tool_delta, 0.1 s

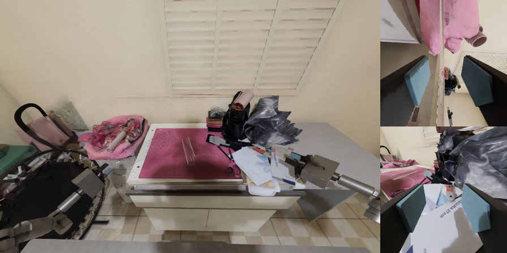R 504 531 426, -56 21 80, 82 0 57, 49. L -513 668 473, 44 -3 90, -6 -100 0, 42. Base. Camera 660, -1 60 80, 100 2 0

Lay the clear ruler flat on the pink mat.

R500500500500500500501 L500498500500500500458 B500500500
